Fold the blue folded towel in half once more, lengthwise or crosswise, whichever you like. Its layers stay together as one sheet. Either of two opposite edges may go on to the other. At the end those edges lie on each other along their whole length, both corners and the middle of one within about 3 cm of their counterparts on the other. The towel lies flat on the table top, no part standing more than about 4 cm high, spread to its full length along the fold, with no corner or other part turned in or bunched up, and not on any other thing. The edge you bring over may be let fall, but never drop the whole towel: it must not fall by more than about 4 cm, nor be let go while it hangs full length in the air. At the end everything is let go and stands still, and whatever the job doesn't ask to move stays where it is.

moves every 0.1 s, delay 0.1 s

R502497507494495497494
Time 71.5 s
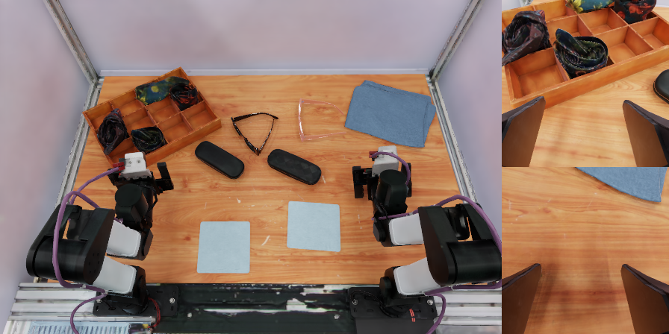C560 R578729376518539590596474492088 L418714379489509599599497511088

R504494514489491494494
R506489522484486492490
R506483527483483490493
R504489523480481490489
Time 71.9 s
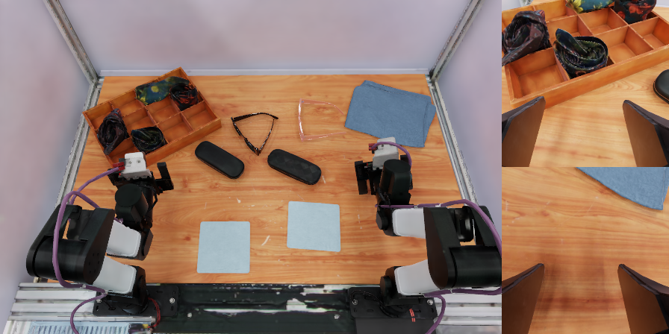C560 R580726382514547587595469502077 L418714379489509599599497511088

R503497518477480489493
R503502515476480489490
R504506514475480489494
R504505513475480489489
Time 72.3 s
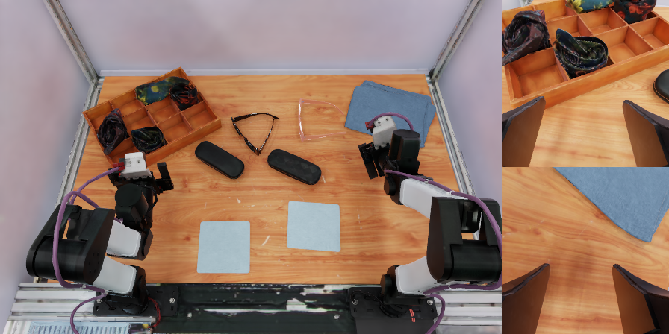C560 R582723389506561579590462523066 L418714379489509599599497511088

R505504514476480489493
R506503514476480490489
R506505513476480490494
R507507512476481490489
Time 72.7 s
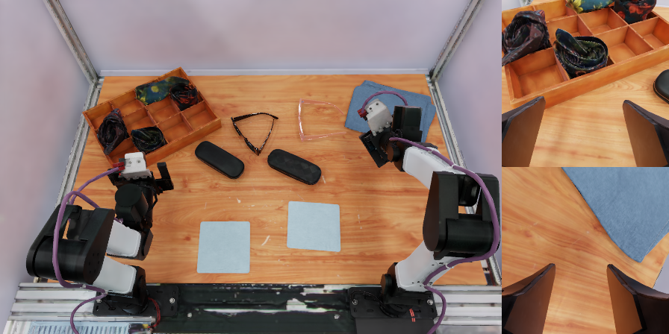C560 R584723397500576565580461545053 L418714379489509599599497511088

R507508511476481490493
R507509510476481490490
R507509510476481490495
R508509509476481490500
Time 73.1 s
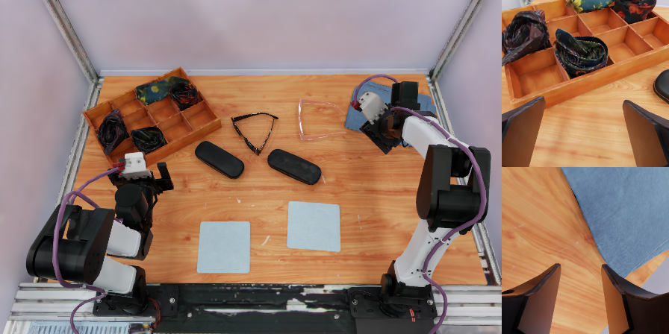C560 R586725404499587549567464565043 L418714379489509599599497511088

R508510508476481490500
R508510505476482490500
R507510502478483490500
R507508498480486491500
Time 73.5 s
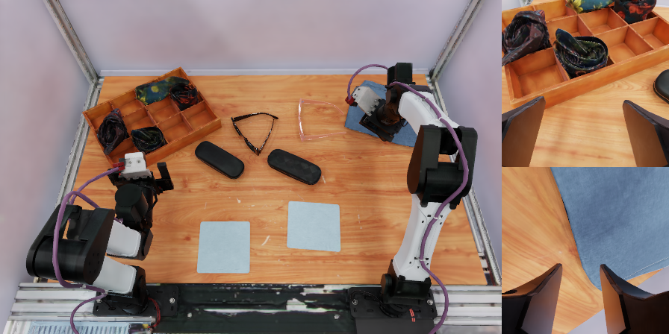C560 R588728411499594533553472580043 L418714379489509599599497511088

R504505493485489494500
R503502493487491495500
R501501494488492495500
R502501500489492495500
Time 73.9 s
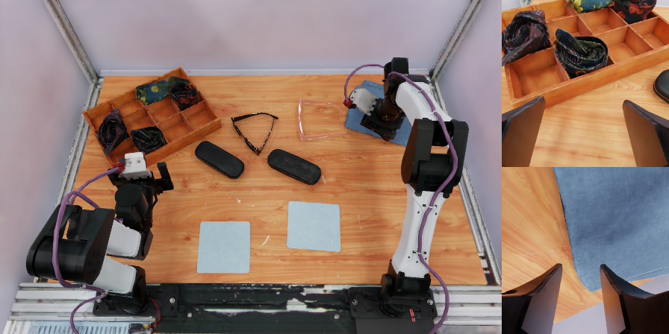C560 R590730411502597523545479587043 L418714379489509599599497511088

R501503500489491495500
R501504498488491495500
R500503496489492496500
R500501494491494497500
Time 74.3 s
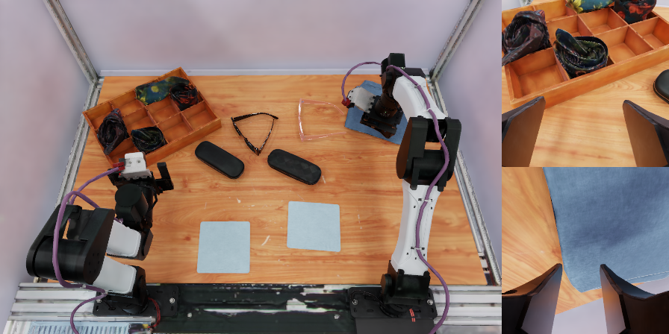C560 R591731415504598517539482590042 L418714379489509599599497511088

R499499492493496498500
R499498491494497498500
R499497494496498498500
R498498495496498499500
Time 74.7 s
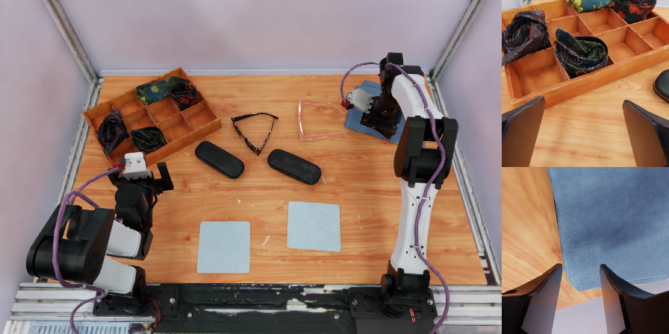C560 R591731414505599514538485591042 L418714379489509599599497511088

R498498495497498499500
R498499496497498499500
R499500496
R500500498
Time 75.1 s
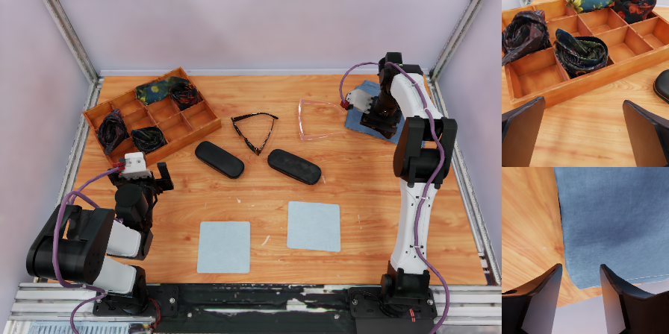C560 R591731413505599512536487592042 L418714379489509599599497511088

hold
hold
hold
hold
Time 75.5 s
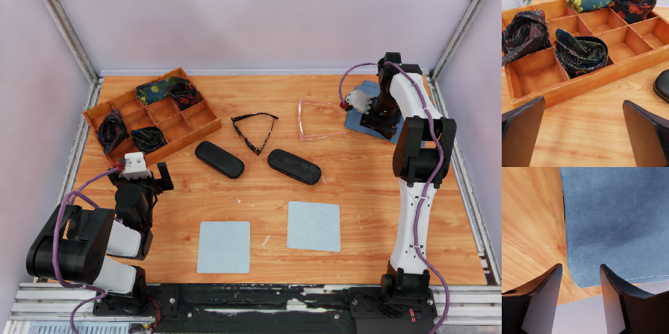C560 R591731412506599511536488593042 L418714379489509599599497511088

R500503499
R499505498
R499508496
R499508496
R499508497
R499505499
R499506499
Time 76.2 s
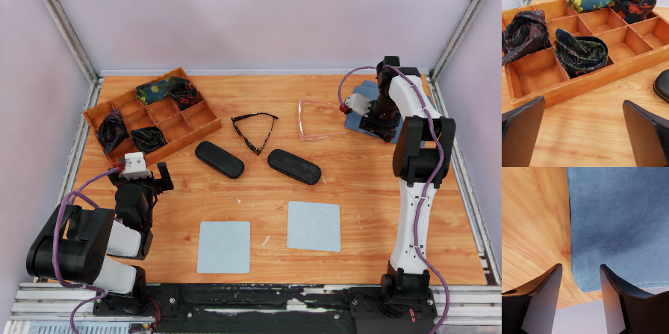C560 R591734412506599510536488593042 L418714379489509599599497511088

R499507499
R499507500
R499507499
R499509499
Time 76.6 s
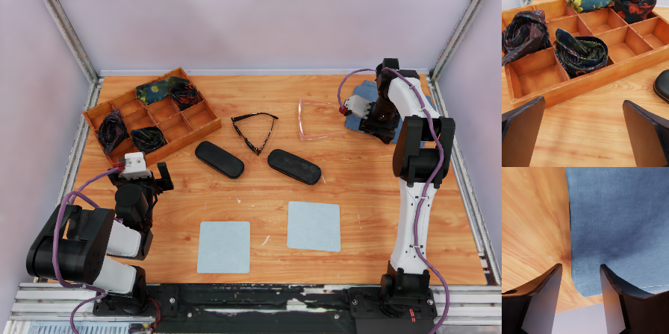C560 R591736412506599511536488593042 L418714379489509599599497511088

R499509499
R499509499
R499511498
R499512497
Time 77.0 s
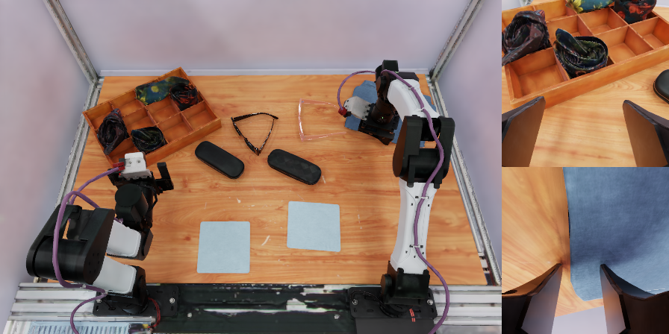C560 R591737412506599511535488593042 L418714379489509599599497511088

R499513497
R500500500
R500500500500500500500
hold
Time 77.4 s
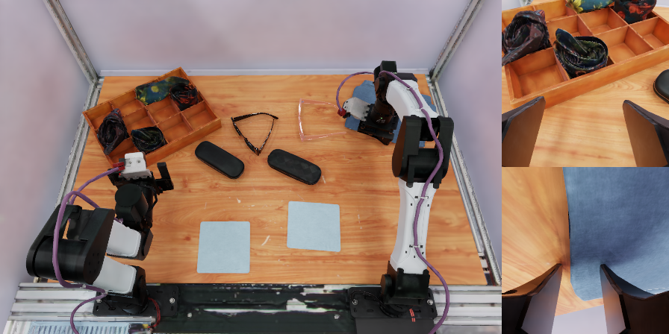C560 R591737412508599511535487593042 L418714379489509599599497511088

hold
R499501501500500501460
R499501501500500501460
R499502499500500501471
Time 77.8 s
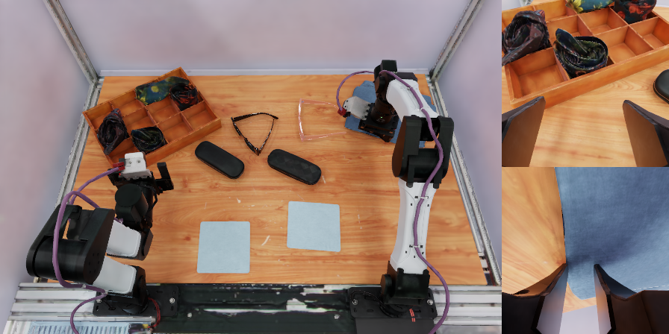C560 R591736412508599512535486593009 L418714379489509599599497511088

R499504499500500501492
R499503499500500501492
R499503499500500501491
R501490487499496501492
R504477477499492501492
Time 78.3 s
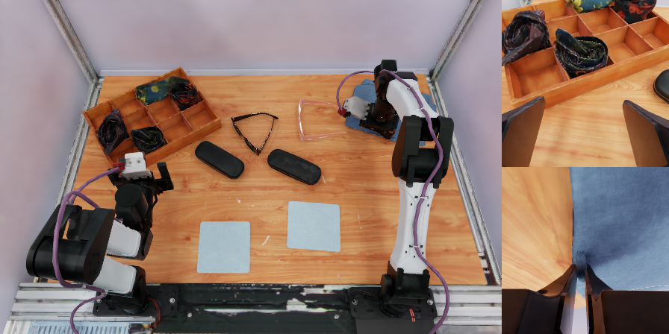C560 R591737412508599512534486593009 L418714379489509599599497511088

R506470465498490501492
R505464458498489502491
R509459458501489501491
R508463471503492500491
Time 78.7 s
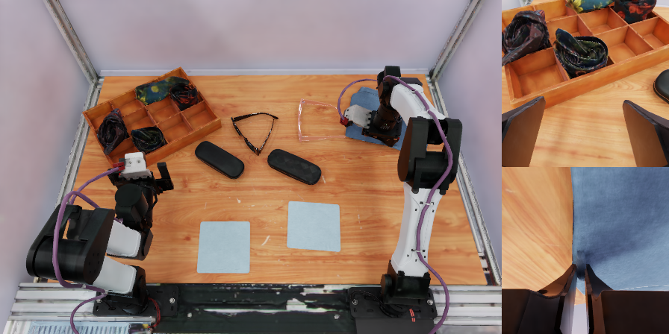C560 R591733401505600508525491596009 L418714379489509599599497511088

R507465472503493500492
R505469473503493499492
R504472466501493500492
R505471469502494499492
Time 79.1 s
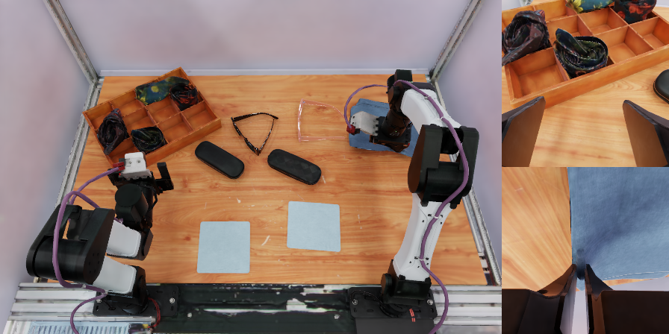C560 R592727391504600507518492598009 L418714379489509599599497511088

R505464468503496499492
R504462460501497499492
R503469466
R503476476
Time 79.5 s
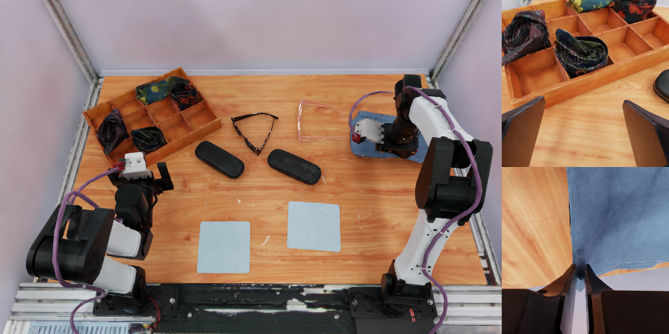C560 R593719383504599510515490598009 L418714379489509599599497511088

R503485487
R503493491
R503493492
R503493493
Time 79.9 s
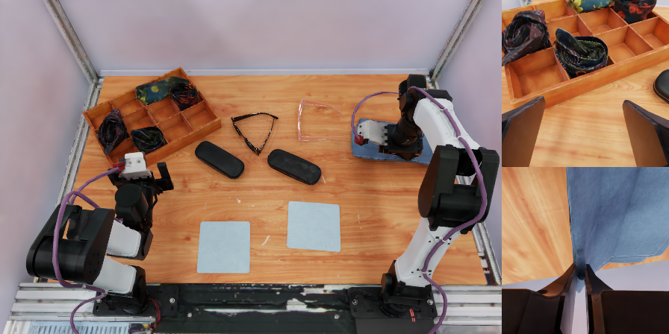C560 R593717381504600509514491599009 L418714379489509599599497511088

R502493495
R502493497
R501496499
hold
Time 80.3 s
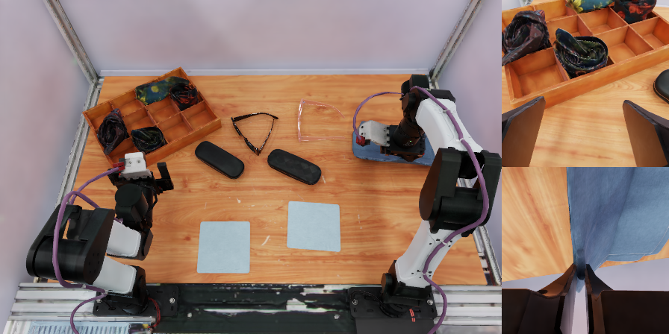C560 R593715379504600509514490599009 L418714379489509599599497511088

hold
hold
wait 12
R502489511500501501492
R503477522499501502492
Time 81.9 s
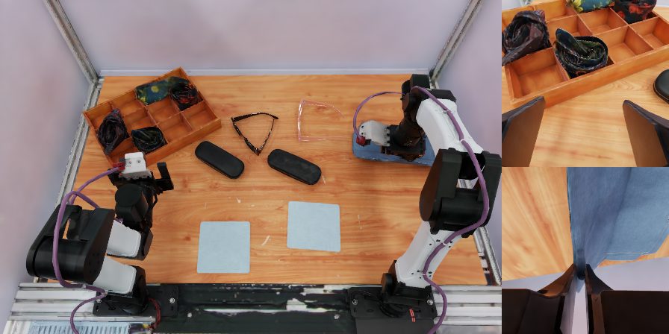C560 R593715379504600509514490599009 L418714379489509599599497511088

R506475536
R507479543
R507488536497501502492
R506500533495501501492
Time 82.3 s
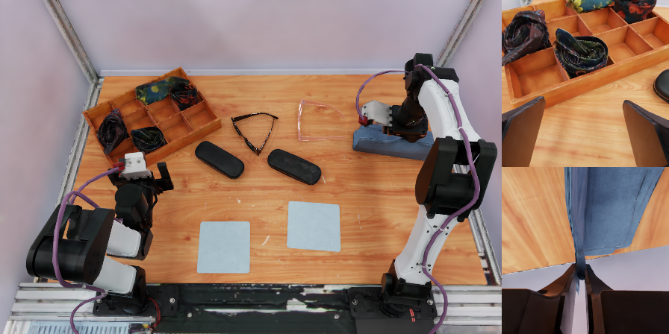C560 R595709394503599511515488598009 L418714379489509599599497511088

R506506534496501501492
R506511536497501501492
R504509524
R504514522498500501492
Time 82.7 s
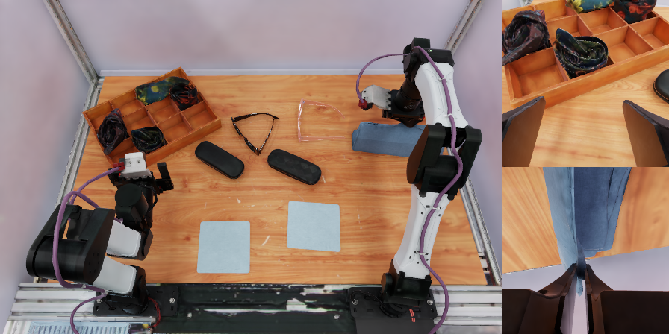C560 R598712407503599511515489598009 L418714379489509599599497511088

R503519520499500501492
R504523527500500500492
R504528529502500500492
R504528528504500500492
